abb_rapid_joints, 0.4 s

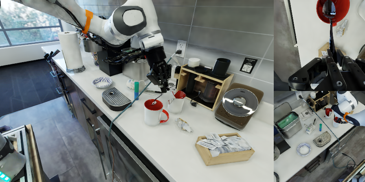R joints -11 13 -9 -99 -25 123 76, 622 -297 227, 6 -43 -90, 99 11 2, 17. Camera 241 -588 511, 53 66 -54, 78 -62 1
MoveAbsJ [-10.7,13.3,-8.7,-98.9,-25.2,123.5,76.3], vmax, fine, tool0;
g_MoveTo 17.2;

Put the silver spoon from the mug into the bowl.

MoveAbsJ [-11.1,14.0,-8.3,-93.9,-22.3,118.5,72.5], vmax, fine, tool0;
g_MoveTo 0.0;
